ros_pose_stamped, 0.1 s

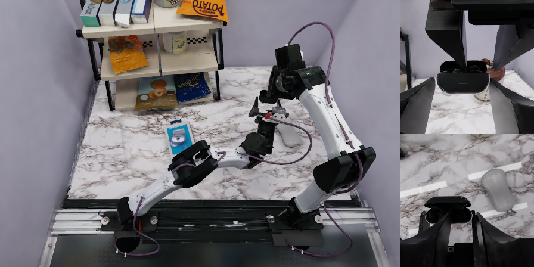R 388 -234 269, 65 -13 -75, -19 -98 1, 34. L 376 -207 237, 90 -16 40, -18 -98 0, 69. Camera -184 54 959, 50 -1 -86, -1 -100 1
right_pose: {position: {x: 0.3883, y: -0.2344, z: 0.2690}, orientation: {x: 0.931, y: -0.087, z: 0.353, w: 0.039}}
right_gripper: {position: 0.0340}
left_pose: {position: {x: 0.3759, y: -0.2069, z: 0.2373}, orientation: {x: 0.545, y: -0.049, z: 0.833, w: 0.075}}
left_gripper: {position: 0.0689}

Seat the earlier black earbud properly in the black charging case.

right_pose: {position: {x: 0.3864, y: -0.2336, z: 0.2718}, orientation: {x: 0.930, y: -0.084, z: 0.357, w: 0.037}}
left_pose: {position: {x: 0.3768, y: -0.2070, z: 0.2354}, orientation: {x: 0.548, y: -0.054, z: 0.832, w: 0.072}}
left_gripper: {position: 0.0282}
